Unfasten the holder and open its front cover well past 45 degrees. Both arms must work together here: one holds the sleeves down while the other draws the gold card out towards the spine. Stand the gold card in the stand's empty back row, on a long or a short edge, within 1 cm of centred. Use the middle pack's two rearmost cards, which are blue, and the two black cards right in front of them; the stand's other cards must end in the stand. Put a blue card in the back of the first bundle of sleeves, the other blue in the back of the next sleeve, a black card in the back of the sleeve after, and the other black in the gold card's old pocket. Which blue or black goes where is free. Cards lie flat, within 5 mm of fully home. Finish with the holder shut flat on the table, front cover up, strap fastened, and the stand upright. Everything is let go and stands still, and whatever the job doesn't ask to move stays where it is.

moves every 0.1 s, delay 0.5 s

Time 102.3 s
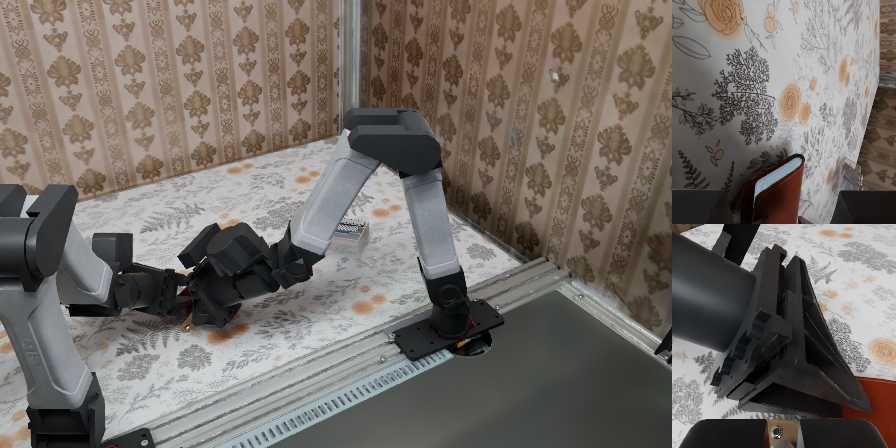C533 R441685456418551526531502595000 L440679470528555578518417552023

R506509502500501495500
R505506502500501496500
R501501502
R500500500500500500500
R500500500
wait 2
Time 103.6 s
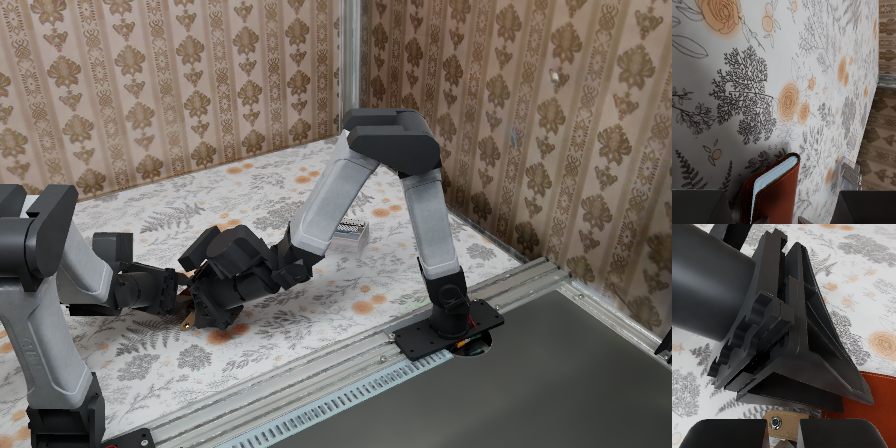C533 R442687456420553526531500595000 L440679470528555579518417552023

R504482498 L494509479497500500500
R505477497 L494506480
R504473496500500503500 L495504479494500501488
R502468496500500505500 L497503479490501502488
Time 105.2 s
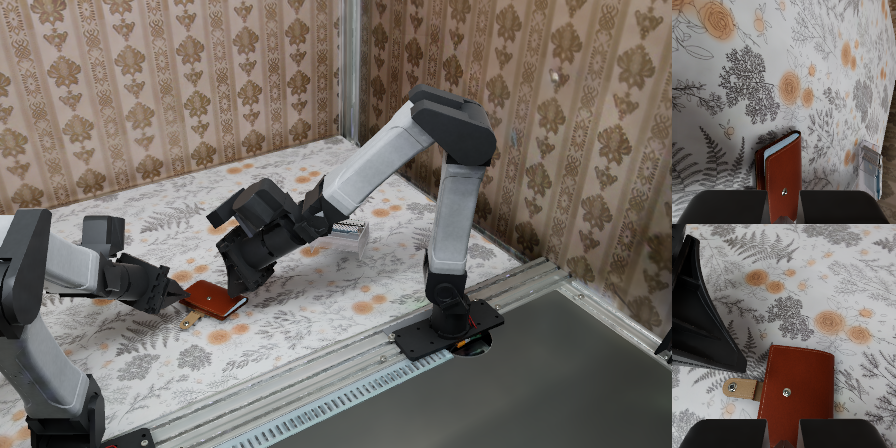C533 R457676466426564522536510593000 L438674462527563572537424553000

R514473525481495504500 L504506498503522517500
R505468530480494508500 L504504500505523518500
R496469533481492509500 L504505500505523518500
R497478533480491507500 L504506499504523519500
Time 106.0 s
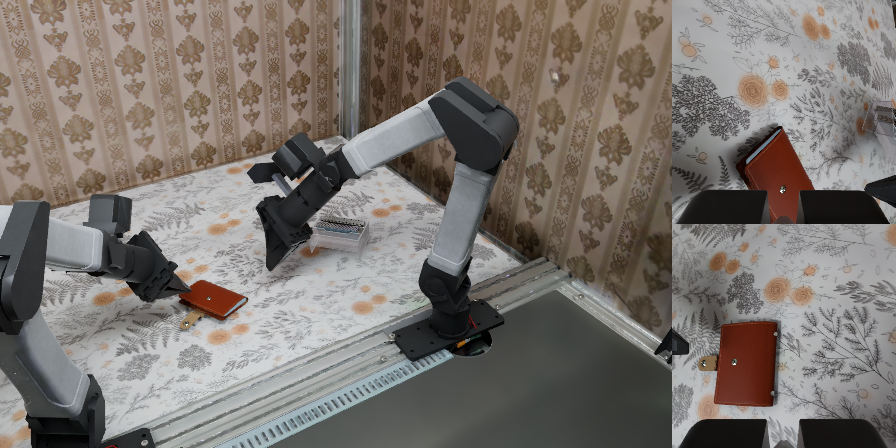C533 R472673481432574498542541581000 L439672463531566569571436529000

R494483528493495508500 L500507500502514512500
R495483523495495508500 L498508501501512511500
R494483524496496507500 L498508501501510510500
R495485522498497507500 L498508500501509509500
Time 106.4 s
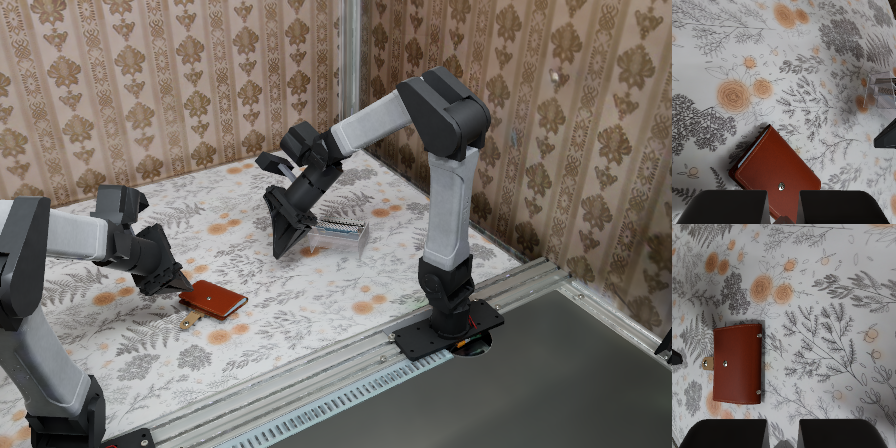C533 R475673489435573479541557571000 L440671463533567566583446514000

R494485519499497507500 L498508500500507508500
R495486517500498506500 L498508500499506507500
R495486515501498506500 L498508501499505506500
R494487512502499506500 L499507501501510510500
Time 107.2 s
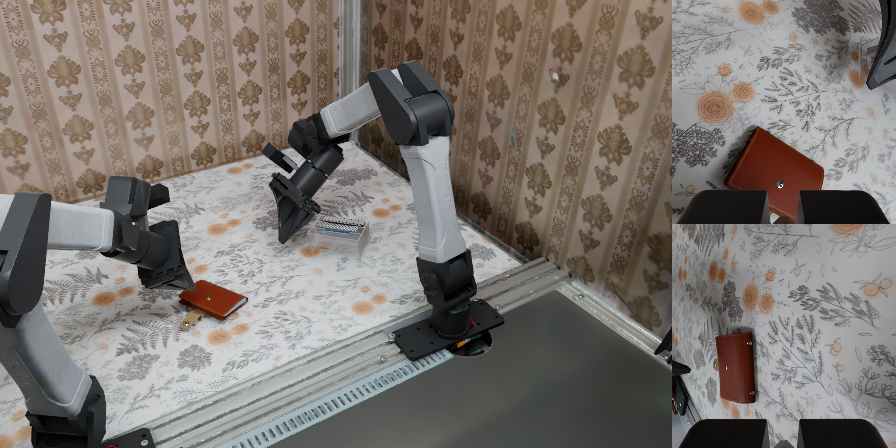C533 R476673500436567463539571559000 L441671463535570563591459495000

R496489507503500504500 L497507503505521521500
R498492504502500502500 L496507503504521521500
R498494503 L497507503504521521500
R499495501 L496507504503515516500
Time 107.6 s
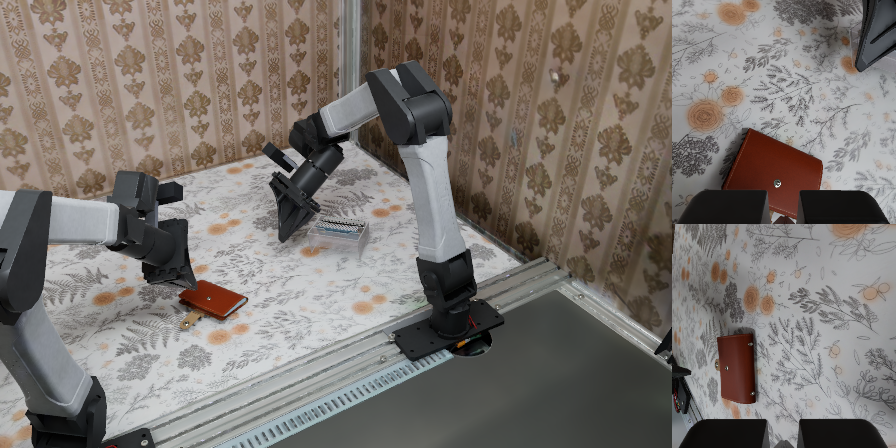C533 R476672501435566462538571559000 L442670463535572560593470481000

R500497500 L496508503502510510500
R500497500 L495509502500505506500
R500497500 L496509501499503504500
R500497500 L497509500498502504500
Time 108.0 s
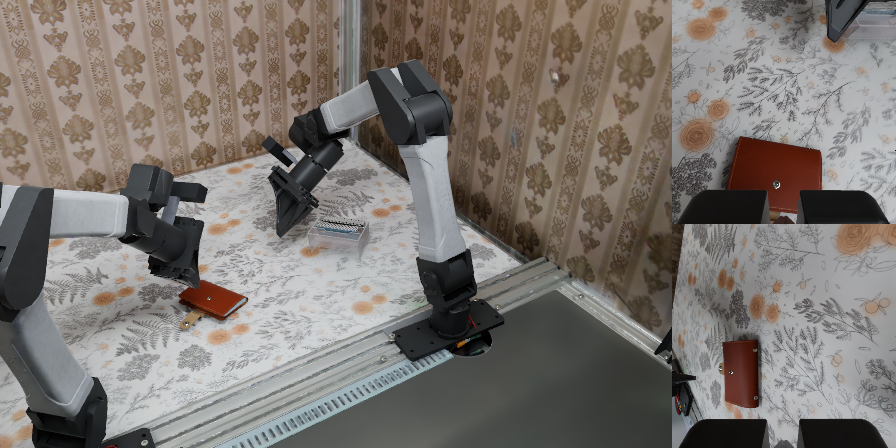C533 R475670503433564463536572560000 L443670463534575557591488461000

R500497500 L497509500498502503500
R500497500 L498507500498502502500
R500498500 L499503500
R500498500
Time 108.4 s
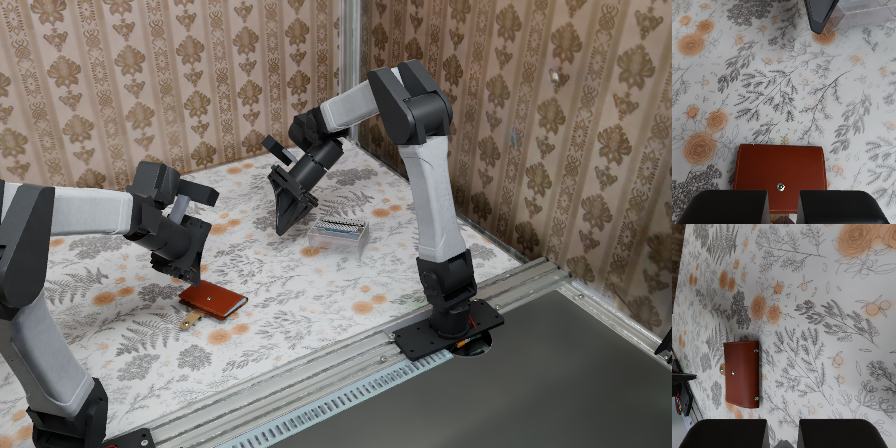C533 R475670503433564463536572560000 L443670464533576556588497453000

hold
hold
hold
hold
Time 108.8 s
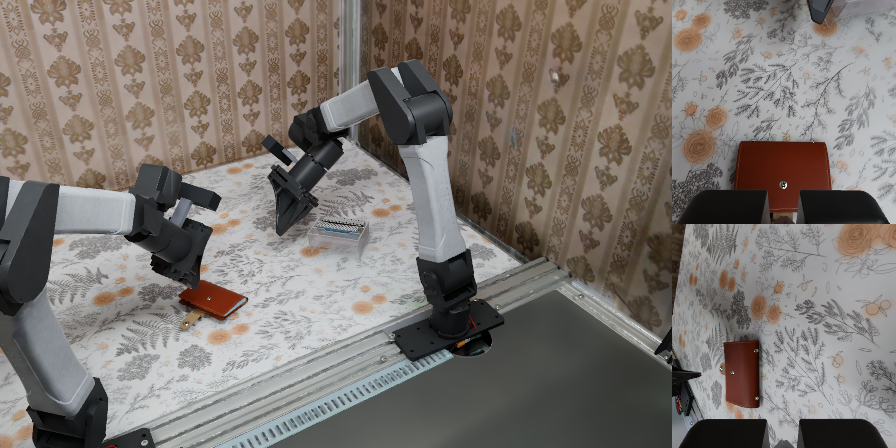C533 R475670503433564463536572560000 L442672463532577555587499451000

hold
L502503505
L505506509
L507509513
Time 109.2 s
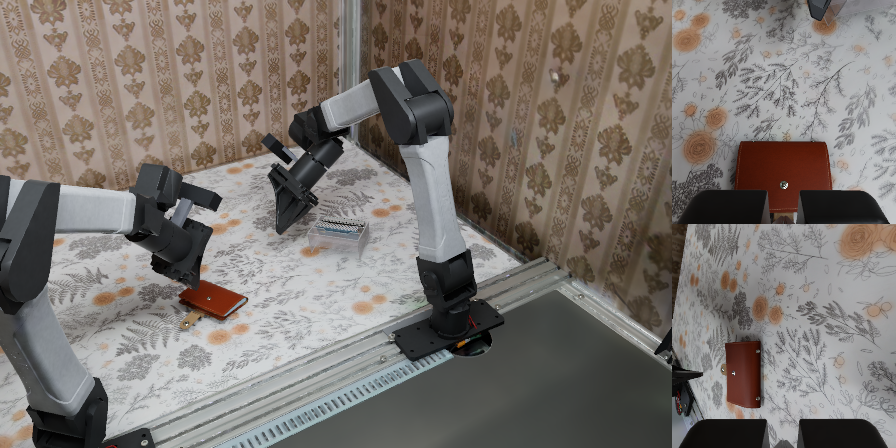C533 R475669503433564463535571561000 L442672464532578554587499450000

L508508515
L510507515
L511506514
L510506513
L509507513
L507507510
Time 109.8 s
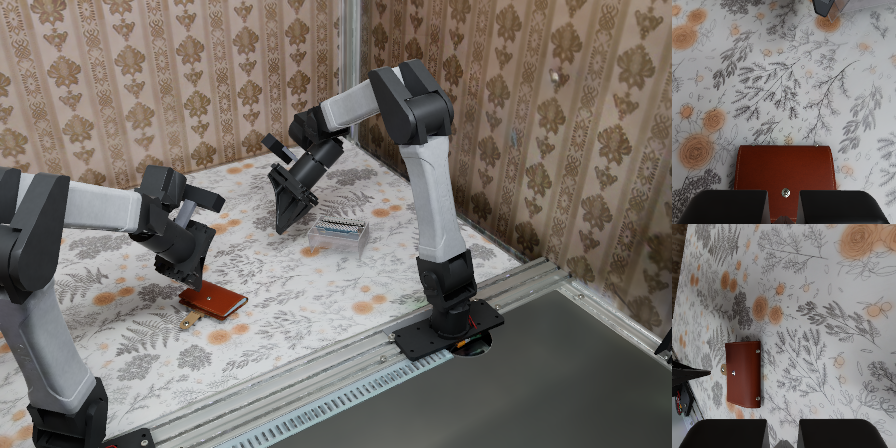C533 R475669503433564463535571561000 L443674466531579553587499450000

L505507508
L504506505
L504506504
L504505502
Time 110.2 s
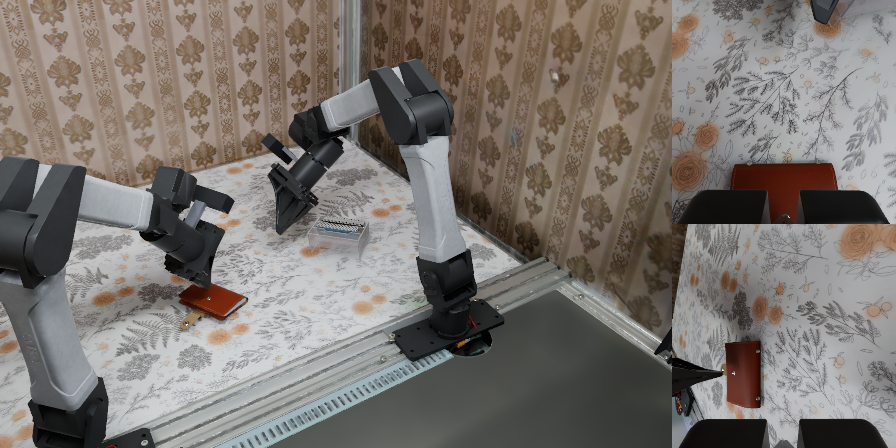C533 R475669503433564463535571561000 L446677470532578553586499449000

L503505501
L502506499
L502507498
L502508497
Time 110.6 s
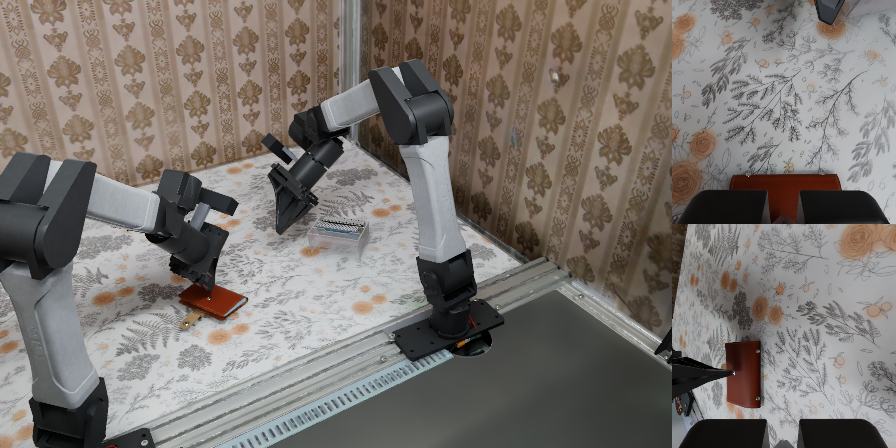C533 R475669503433564463535571561000 L447680473532578553586499449000

L501509496
L501510495
L501511494
L501512494
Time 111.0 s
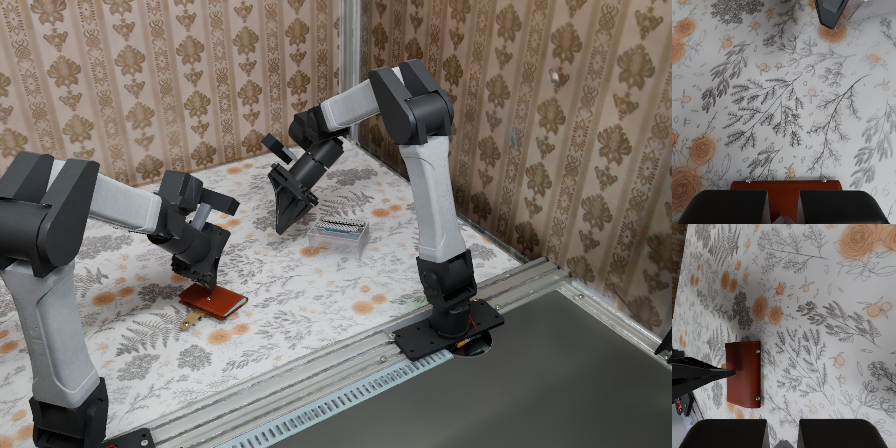C533 R475669503433564463535571561000 L447680474532578554586500449000

L500513493
L500513492
L500512491
L500512490497498500500
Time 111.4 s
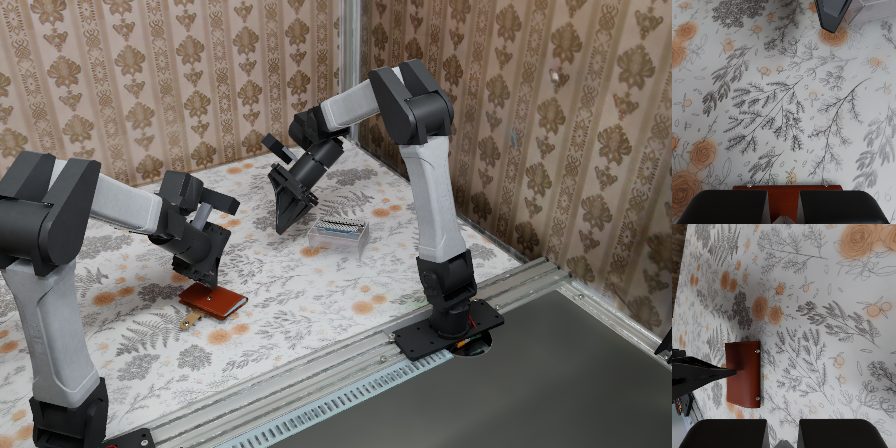C533 R475669503433564463535571561000 L447680475532577555586500449000

L500511490497498500500
L500511490497498500500
L499510491
L499506494
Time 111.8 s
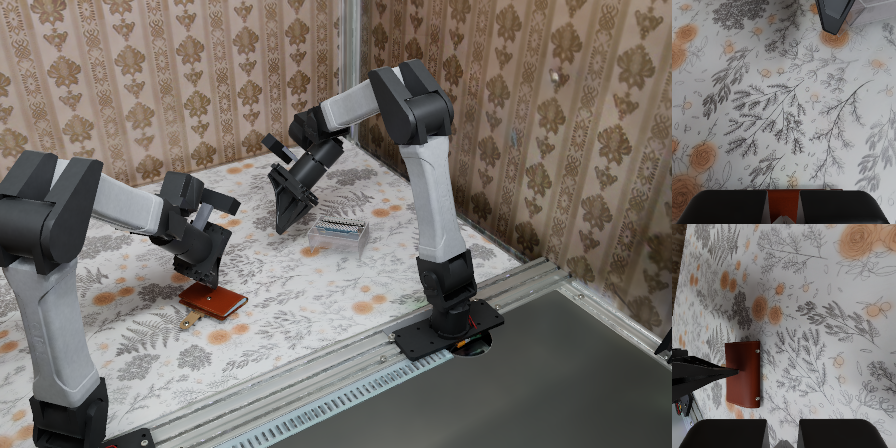C533 R475669503433564463535571561000 L448681476533576556586500449000

L500503498
hold
hold
hold
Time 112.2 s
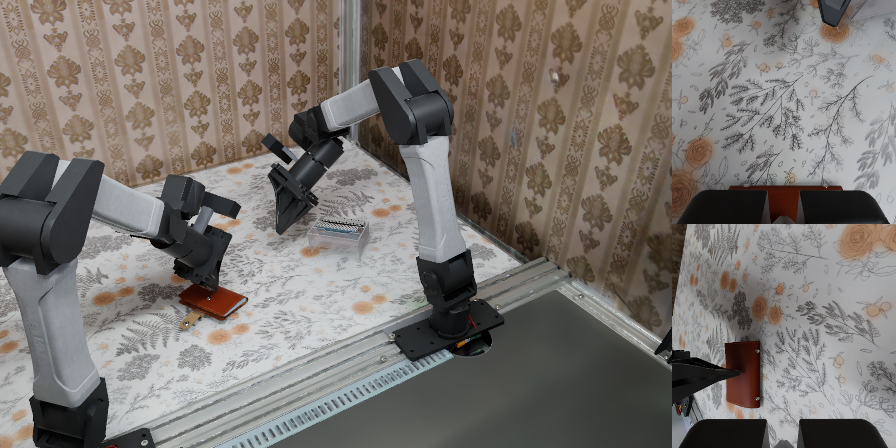C533 R475669503433564464535571561000 L448683474532577555587500450000

hold
L500502500
L500503500
L500504499
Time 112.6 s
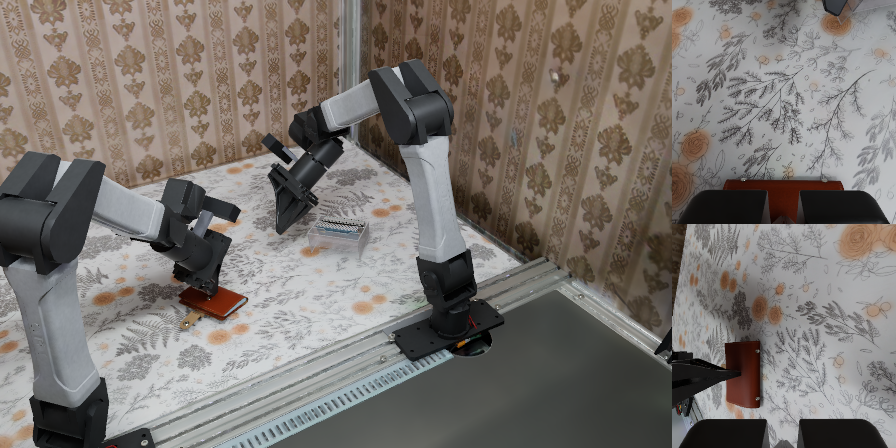C533 R475669503433564464535571561000 L448684473531578554587499451000

L499504499
L499505499
L499507498
L499508498
L499509497
L499511497
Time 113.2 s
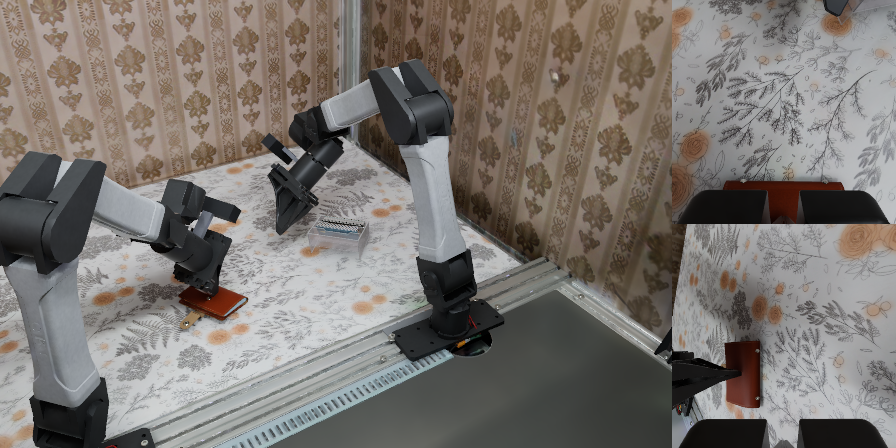C533 R475669503433564463535571561000 L448684474532577555587499451000

L499512497
L498512496
L498512495497501501500
L498512495497501501500
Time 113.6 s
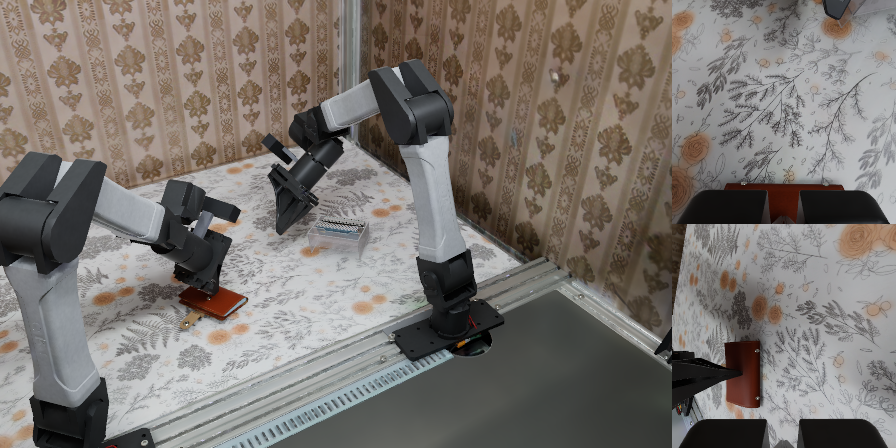C533 R475669503433564463535571561000 L448684474532577556587499451000

L498512495497501501500
L498512494497501501500
L498512494497501501500
L498512494497501501500
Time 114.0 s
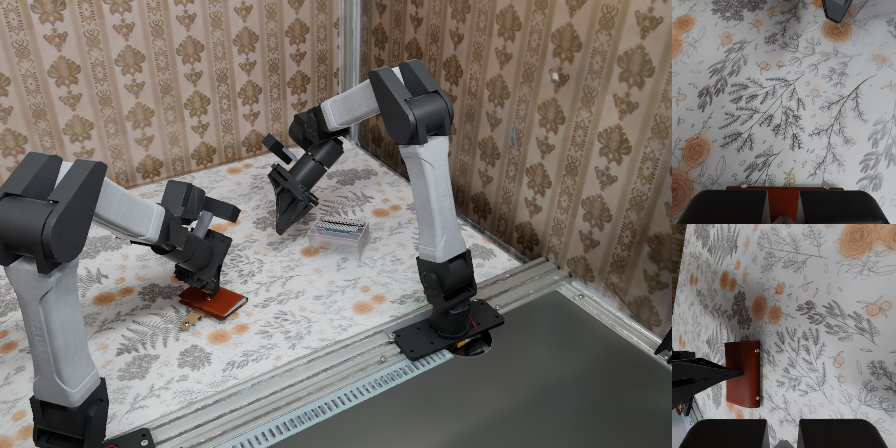C533 R475669503433564463535571561000 L448684475532576557587500451000

L498512494496501501500
L498511494496501501500
L498511494497501501500
L498511495497500501500
L498512494497500501500
L498512494496501501500
L498512494496501501500
L498512494496501501500
R489503492 L498510494496501501500
R479507485500499499500 L498509494496500501500
R473509476498499498500 L498508495497500502500
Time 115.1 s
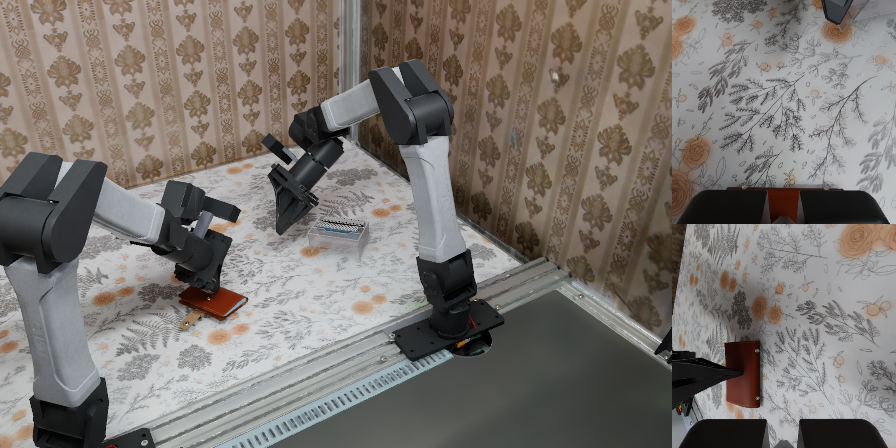C533 R475669503433564463535571561000 L448684475532575557587500451000

R470510471496499497500 L498507495497500502500
R472511472495500495500 L498505495496501501500
R472512474494501494500 L498504495496501501500
R474516476494502494500 L499504495497501501500
R476520477494502494500 L498504496497500501500
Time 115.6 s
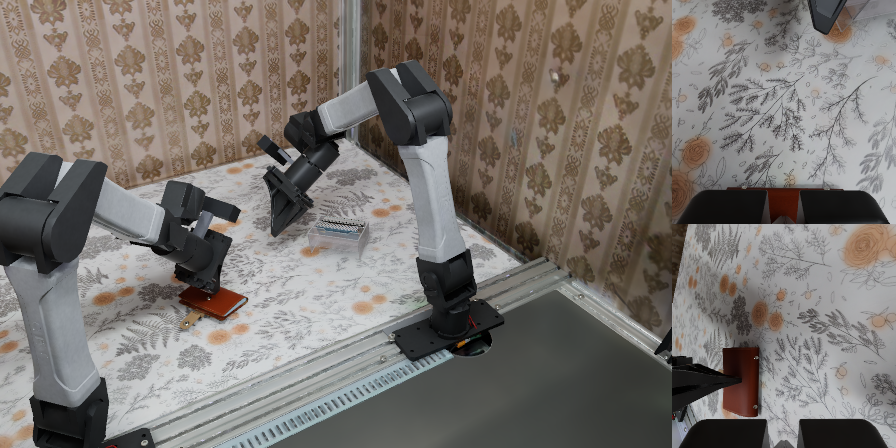C533 R471671502432564465533570563000 L448684475532575557587500451000

R482524479494502493500 L498504495497500501500
R488527481494502492500 L498504495497501501500
R493527484494502492500 L499504495497501501500
R496526486495502493500 L499504496497501501500
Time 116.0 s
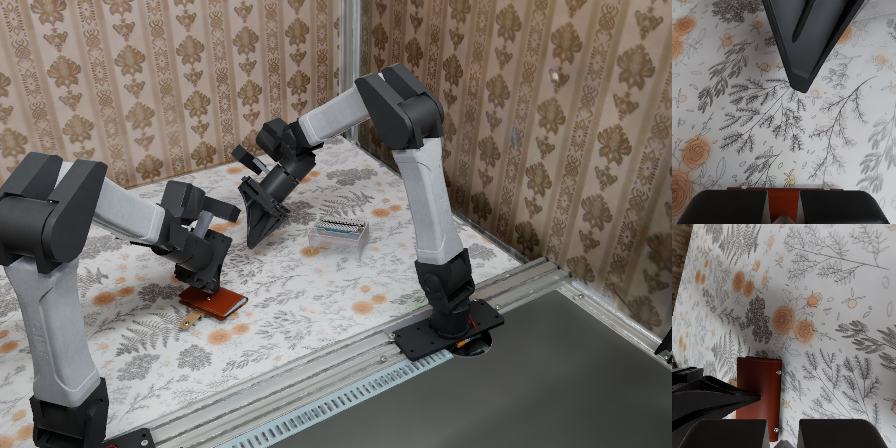C533 R460672493433564463530570565000 L448684475532575557587500451000

R497526487495502494500 L498503497
R497526486495502494500 L498503498
R500523489495501494500 L498503498
R502520492495501494500 L499503498
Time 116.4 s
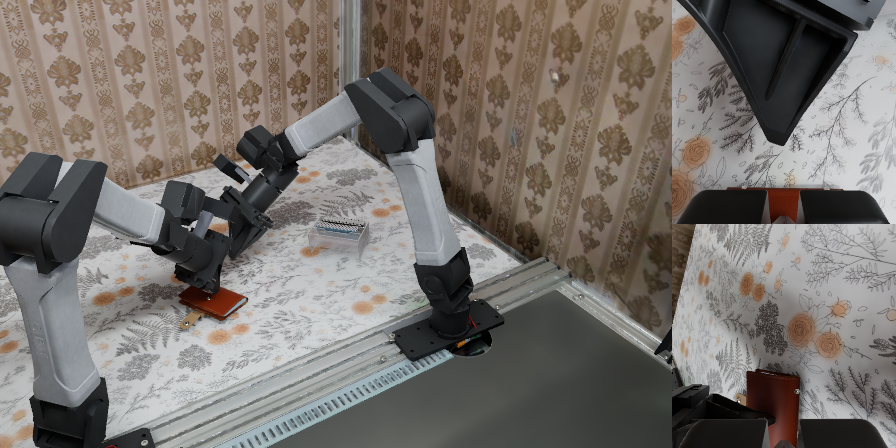C533 R453674487433564462531570564000 L448684475532575557587500451000

R502519495496501495500 L499503498
R502519496497501495500 L499503498
R503521495496501495500 L499503498
R502521495496500495500 L499503498
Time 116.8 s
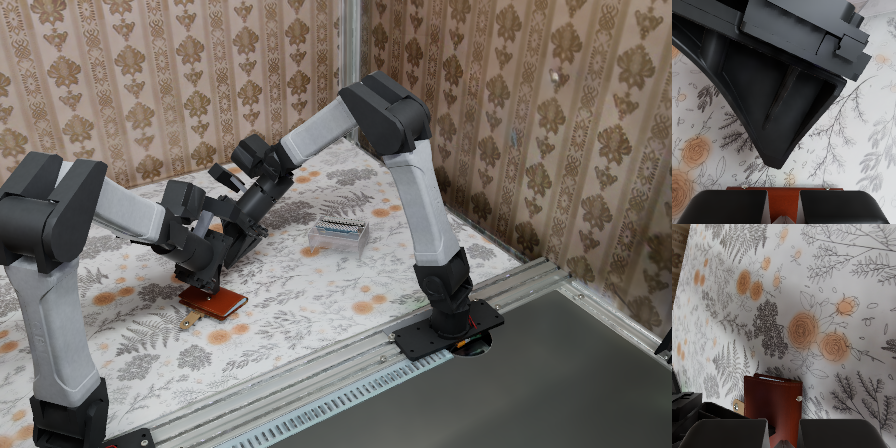C533 R451677484433564462532570564000 L448684475532576557587500451000

R503522495496500495500 L499503498
R502521495496500495500 L499503498
R502520495497500495500 L500503498
R502520495497500495500 L500503498
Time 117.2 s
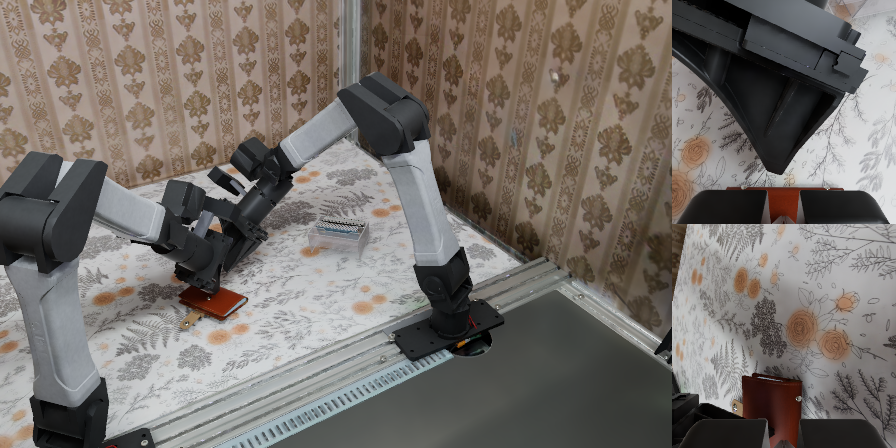C533 R451678484433564463532570563000 L448684475532576556587500451000

R502520495497500495500 L499503498
R503521495496500495500 L499503498
R503521495496500495500 L499503498
R503521494496500495500 L500503498
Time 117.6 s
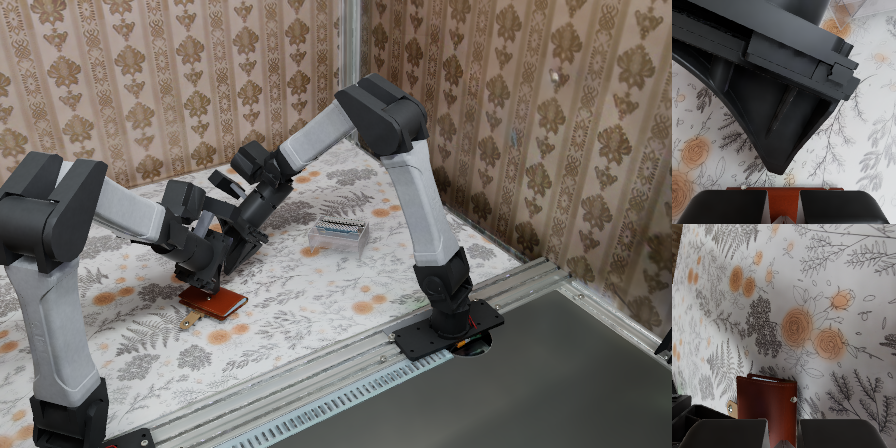C533 R451680484433565463533571563000 L448684475532576556587500450000

R503520495496500496500 L500503498
R503520495497500496500 L499503498
R503520495496500496500 L499503498
R503520494496500495500 L499503498
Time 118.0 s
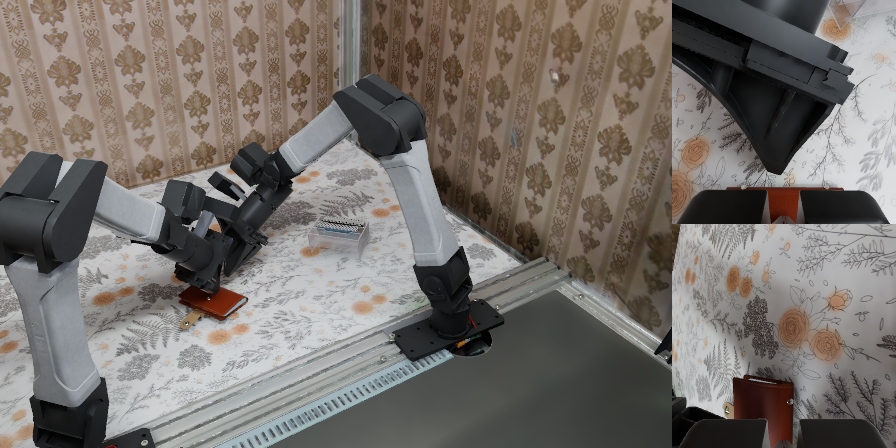C533 R451681484434565463533570563000 L448684475532576556587500450000

R503519495496500495500 L500503498
R503517495496500495500 L500503498
R503516495496500496500 L499503498
R502516495496500496500 L499503498
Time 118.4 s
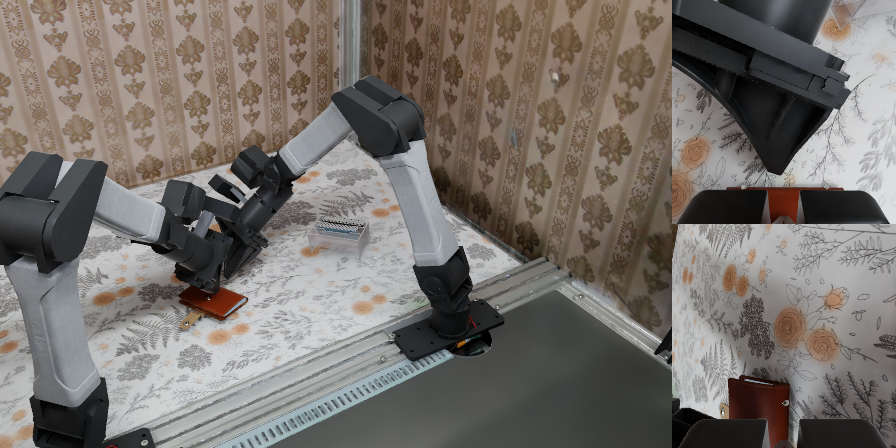C533 R451682484433565463533570563000 L448684475532576556587500450000

R503516495496500496500 L499503498
R503513495497500496500 L499503498
R501506496 L499503498
R500502497 L500503498
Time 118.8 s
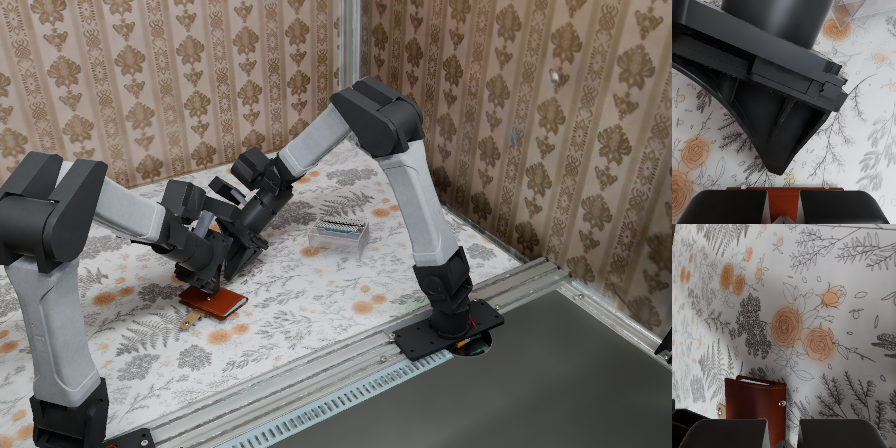C533 R451683484434565463533570563000 L448684475532576556587500450000

R500502498 L500503498
R500501499 L500503498
L499503498
L499503498
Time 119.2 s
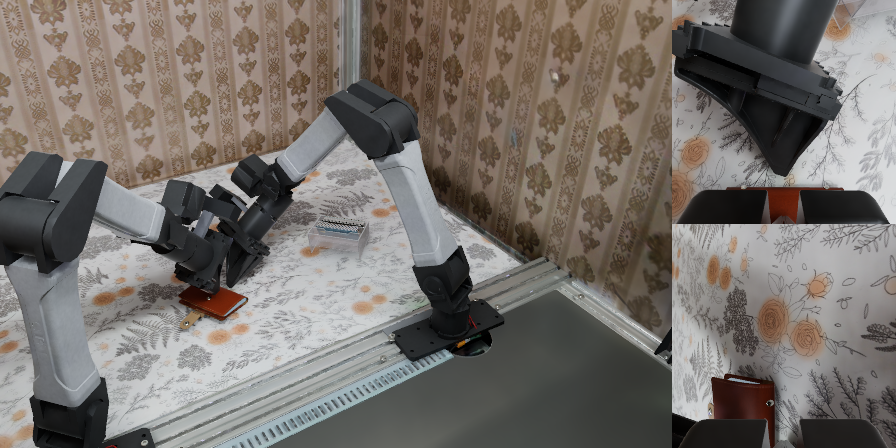C533 R452687483435566461536571561000 L448684475532576556587500450000

L499503498
L500503498
L500503498
L499503498
L499503498
R500499500 L499499497
R500496500 L499495497
R500493500 L499492497
R500490502 L499488498
R498488504 L499484497
R497485506502500503500 L499480498
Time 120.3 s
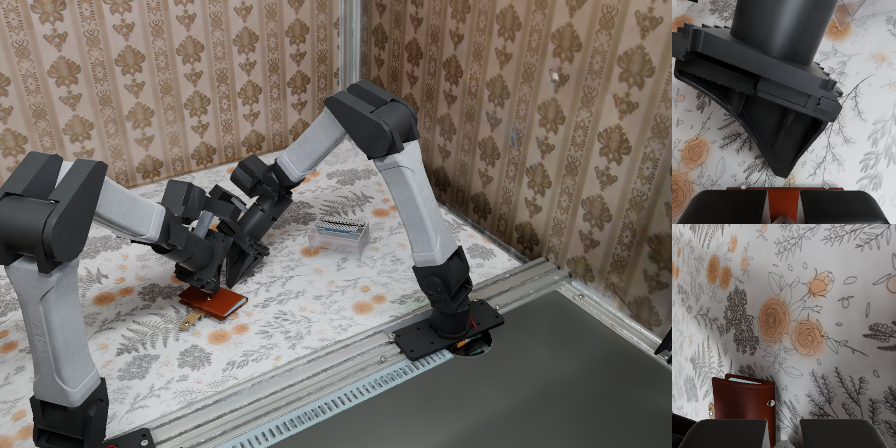C533 R452687483436566461536571561000 L448684475532576556587500450000

R495481506503500503500 L498475498504499499500
R493476507503500504500 L497471498506499498500
R490473507504501506500 L494467495507499498500
R488471507505501507500 L491463494510499497500
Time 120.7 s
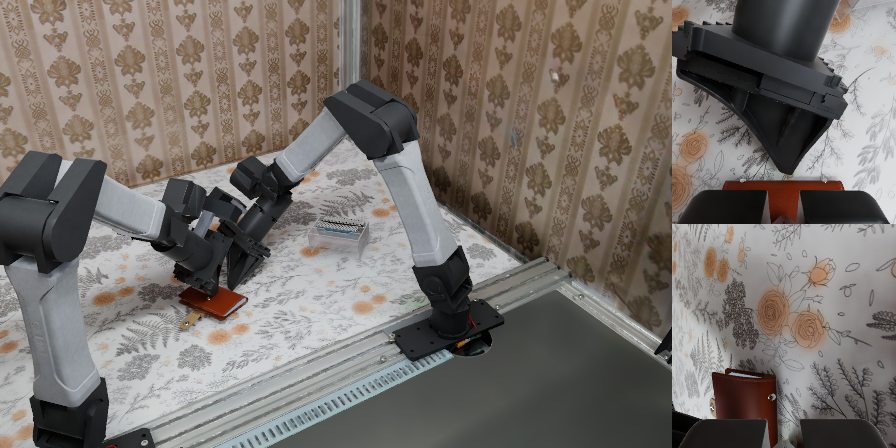C533 R453687482438567459538571559000 L447684473531579553587499450000

R487471504505501507500 L488460492512499496500
R486470501505501507500 L488460490512500496500
R486470503505501508500 L493466496511500496500
R485470502505502508500 L500472506511501496500
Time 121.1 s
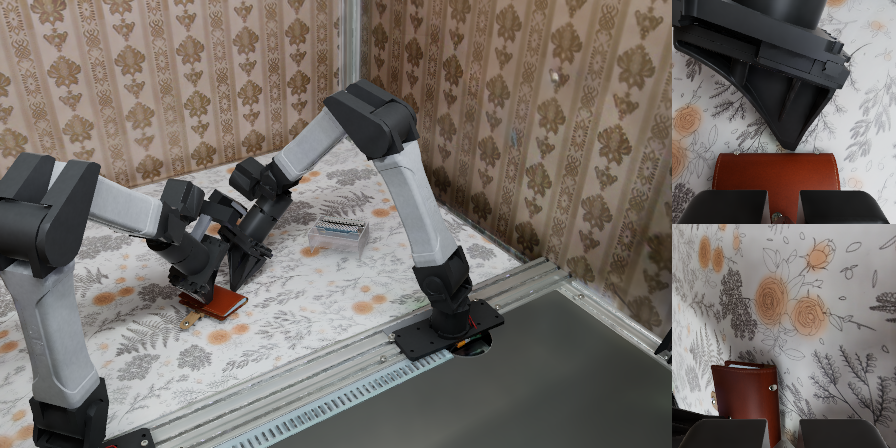C533 R454686480441568457540571558000 L446684467530583547587497450000

R483471501505502509500 L503476511511501496500
R482471498505502509500 L504478511510501496500
R483472495504502508500 L504478511510500496500
R488473499504503507500 L504477512510500496500
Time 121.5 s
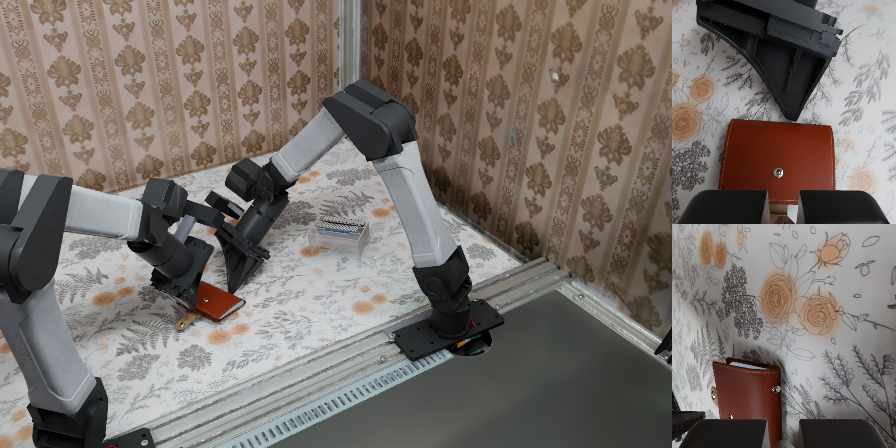C533 R453686478442569457540571558000 L440679459528584547587498451000

R491476504503503506500 L504477512510500496500
R494479507503503506500 L503480512509500496500
R495482508503502506500 L503486509506500497500
R495483508504502507500 L502493505503500498500
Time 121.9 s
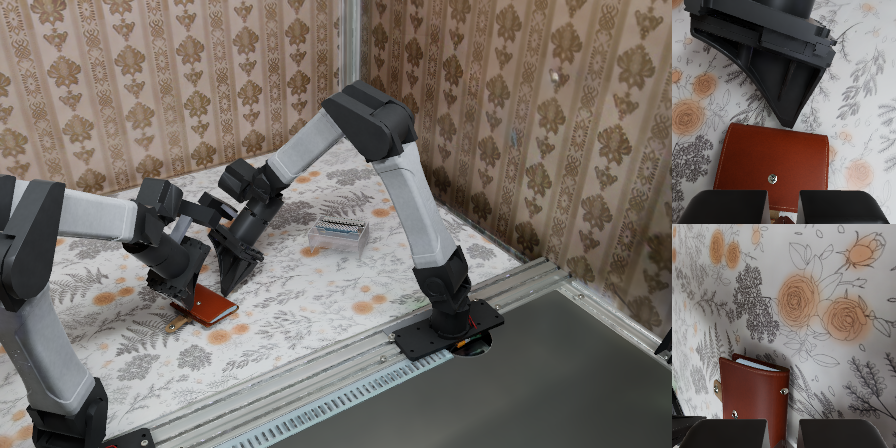C533 R450685475441569457539570559000 L440678458529583547587498451000

R495485508504502507500 L501496503
R496487507503502506500 L501496503
R498489506503502505500 L500497502
R498490506503502505500 L500498502
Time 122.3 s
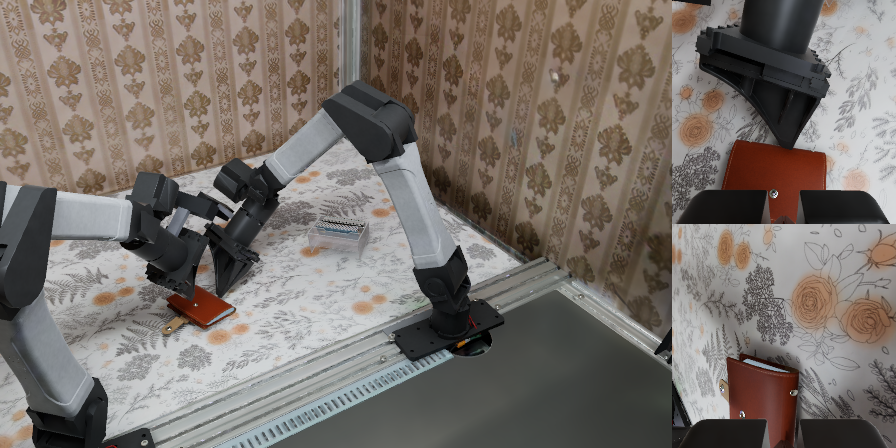C533 R449684473441568458539571559000 L440674460531579553587499450000

R499491507503502504500 L500498502
R499492507503501504500 L500498501
R499493507503501504500 L500498501
R499495507503501504500
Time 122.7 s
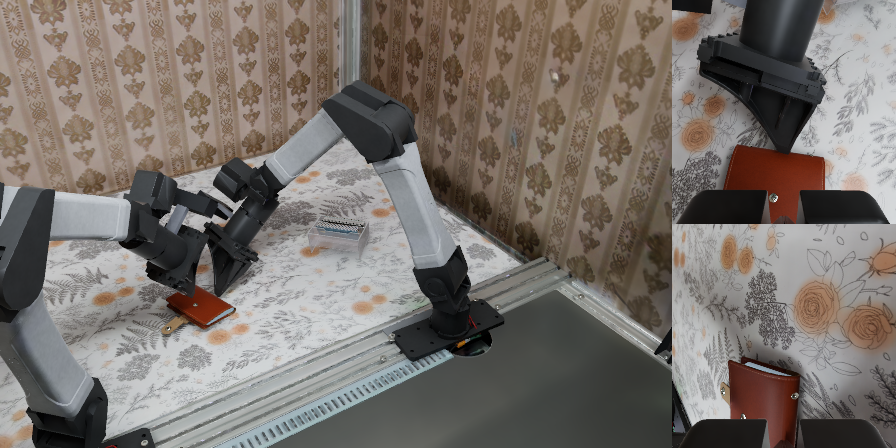C533 R448684474439568458538571559000 L441673460532578554587499450000

R499496506503502504500
R500497507503502503500
R501498506503502502500
R501499507503502502500
R501501507503502502500
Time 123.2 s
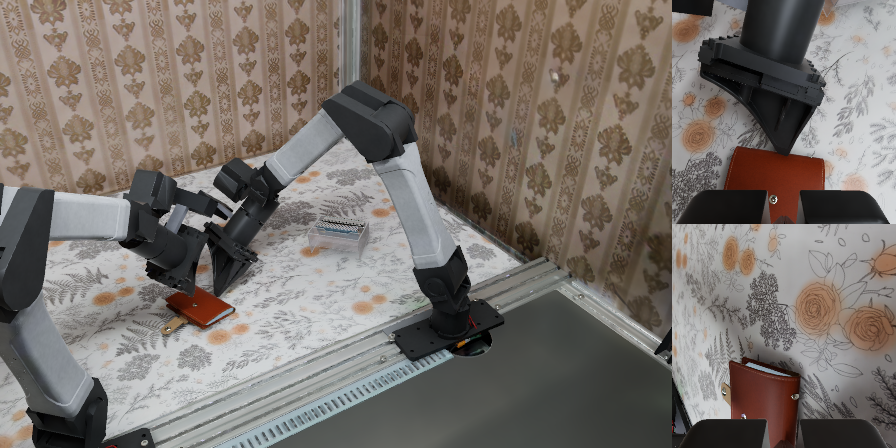C533 R448684474439567458538571559000 L441673461532578554587499450000

R501501506503502502500
R502501507503502502500
R502501507503502501500
R502501507503502501500
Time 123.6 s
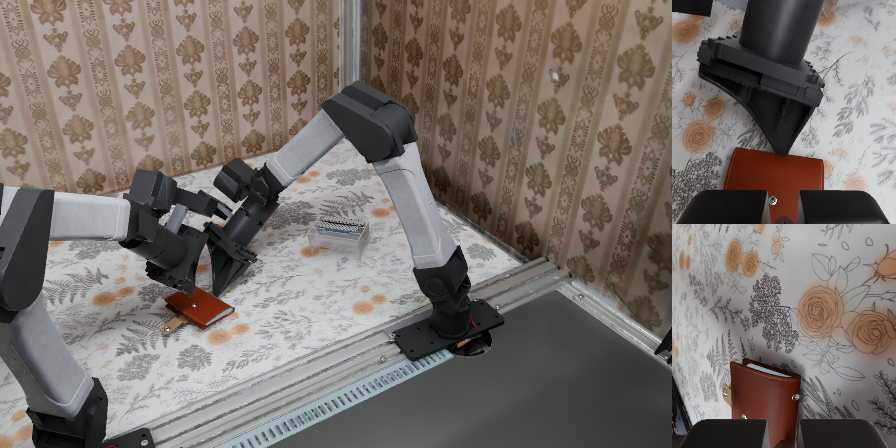C533 R447684474438566458536572559000 L441673461532578554587499450000

R502501507503502501500
R502500507503502501500
R503500506503502500500
R503500506503502500500
